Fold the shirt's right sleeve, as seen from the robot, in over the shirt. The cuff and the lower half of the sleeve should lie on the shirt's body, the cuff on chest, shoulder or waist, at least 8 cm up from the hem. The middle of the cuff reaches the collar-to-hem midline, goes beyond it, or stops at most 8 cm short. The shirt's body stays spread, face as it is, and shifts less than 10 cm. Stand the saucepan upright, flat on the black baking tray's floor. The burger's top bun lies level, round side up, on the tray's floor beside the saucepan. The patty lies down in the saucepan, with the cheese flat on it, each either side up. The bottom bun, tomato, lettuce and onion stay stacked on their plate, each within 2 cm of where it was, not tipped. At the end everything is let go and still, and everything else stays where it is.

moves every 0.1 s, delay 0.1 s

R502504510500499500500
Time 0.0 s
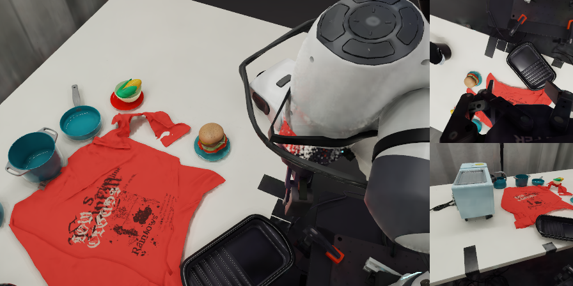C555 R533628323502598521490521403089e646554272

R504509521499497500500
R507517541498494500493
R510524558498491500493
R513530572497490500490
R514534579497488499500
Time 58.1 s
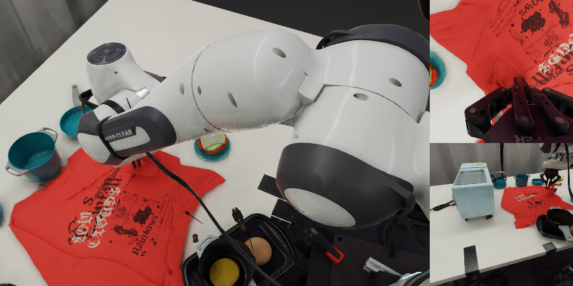C555 R452696364498600498412497453008e539573306

R495507440502514497492
R496512444502514497492
R498514455502512498492
R499515464501509498492
R502514476501506498493
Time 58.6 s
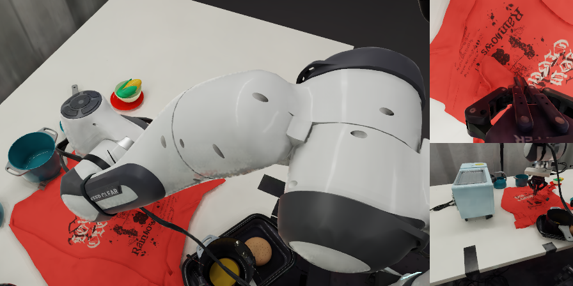C555 R447702344499600499406498465008e537574298

R504512485501504498492
R505505492501503499492
R506499495501503499492
R505494496
R505493496
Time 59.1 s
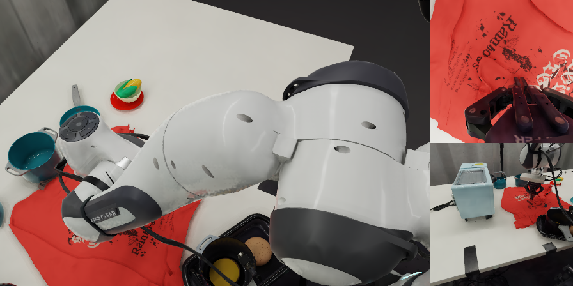C555 R446708340499600500405499468008e534576296

R506493496
R506493496
R506493496
R506493495
R506493496
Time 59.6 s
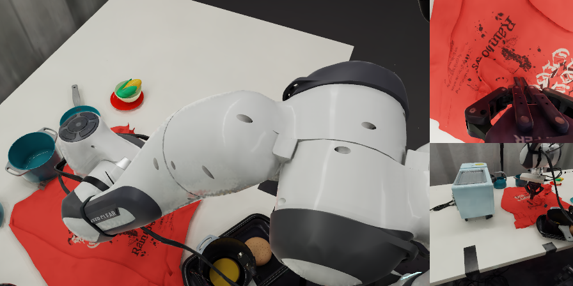C555 R446708340499600500405499470008e535576296

R506494497
R506495500
R505497502
R503498502
R501500502
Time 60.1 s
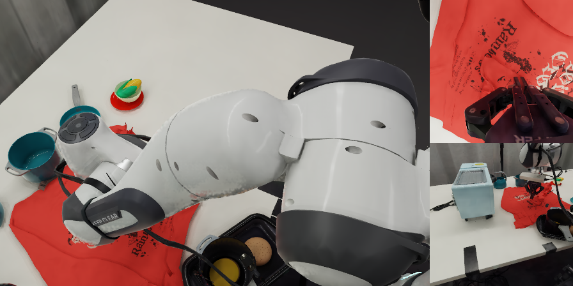C555 R447706339500600500405500470008e536574295

hold
hold
hold
hold
R499501500499500499534
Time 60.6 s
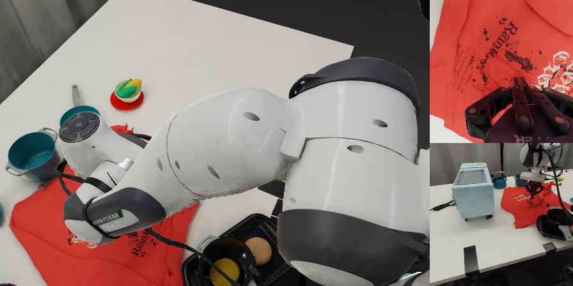C555 R448706339500600501405500470008e536574295

R499501500499500499534
R498501501499500500533
R497500502500500500523
R497500501500500500513
R497501501
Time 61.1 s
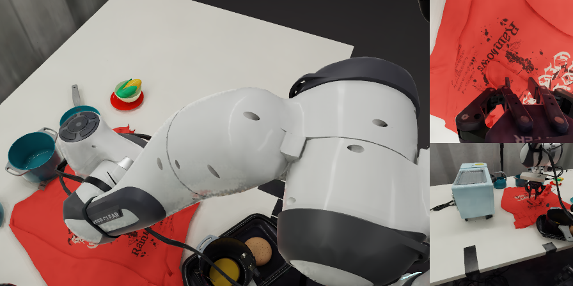C555 R448706339500600500405500470040e536574295

R498501500
R498502501
R499503500
R499503500
R499502500
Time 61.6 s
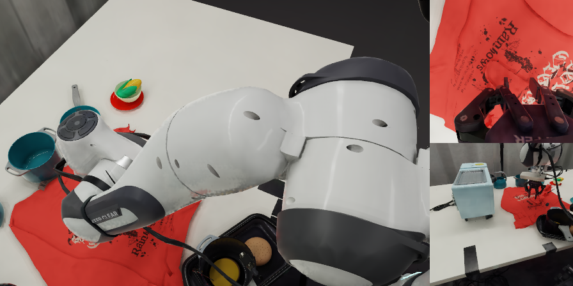C555 R448706339501600500405501470042e536574295

hold
hold
R500489500
R500479500
R501462500
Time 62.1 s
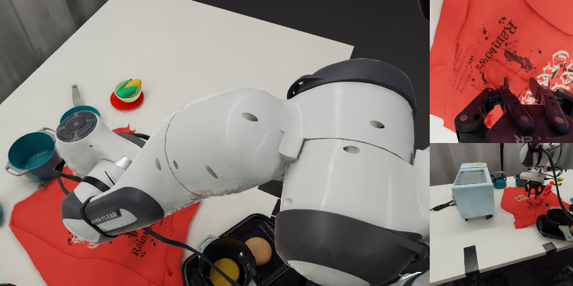C555 R447706340501600500405501470042e536574295

R503446499
R508435498
R512430496
R524430494499500500510
R535432491499500500510
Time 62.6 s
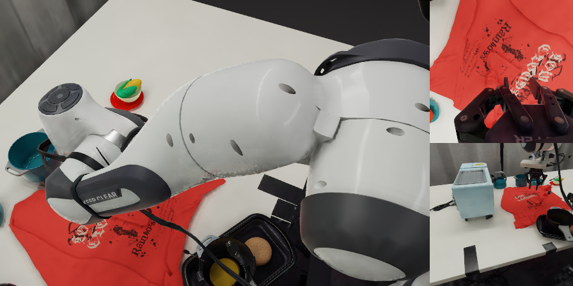C555 R446688341500600501405501469043e542567295

R551434487499500500520
R563434484499500500512
R571435480499500500522
R574435478498500501513
R569442477498500501520
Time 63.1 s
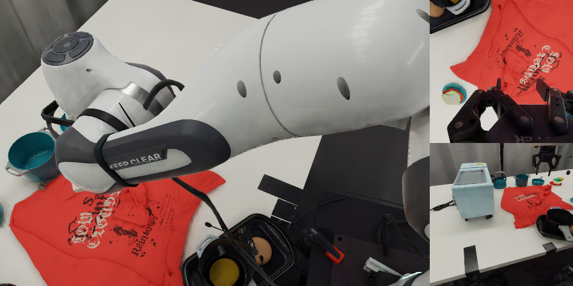C555 R459664342502600502405502470069e559553293

R563449477497499502510
R551463479497499502512
R540474481497499502500
R527488484
R518497486
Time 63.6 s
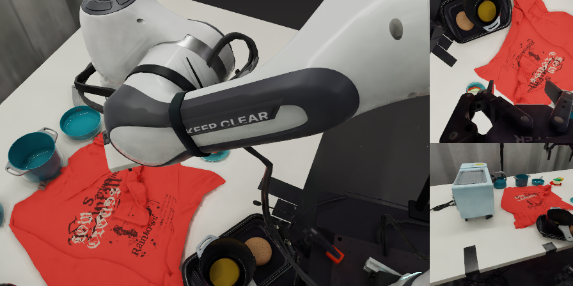C555 R476646339501600501405501470089e580543293

R511502489
R508504490
R506503491
R506502491
R505501492
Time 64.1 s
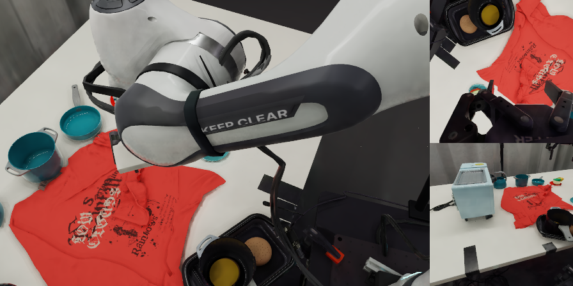C555 R479646337501600501405501470089e584542293

R503499495
R501499497
hold
R498500501
R497501501
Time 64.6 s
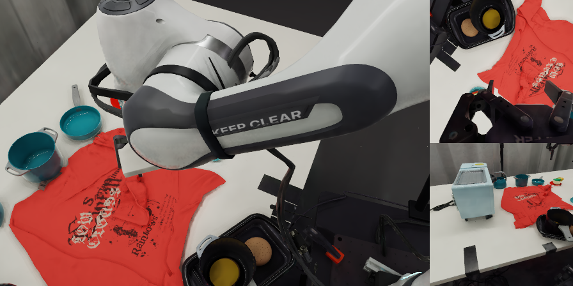C555 R481646336501600499405500469089e586542293

R497501501
R498501501
R498501501
hold
hold
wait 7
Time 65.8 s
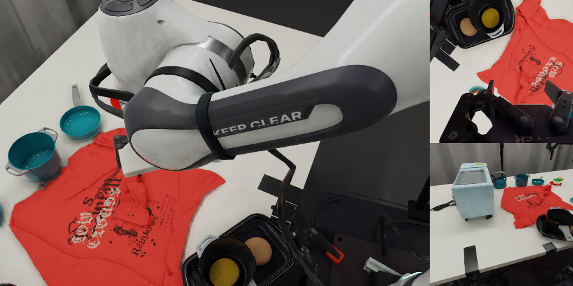C555 R480646336500600500405500469089e586542293

hold
hold
hold
hold
hold
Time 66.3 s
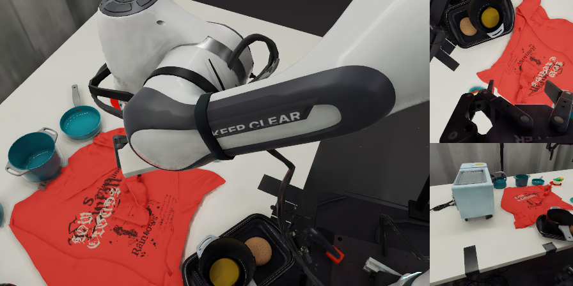C555 R480646336500600500405500469089e586542293

done
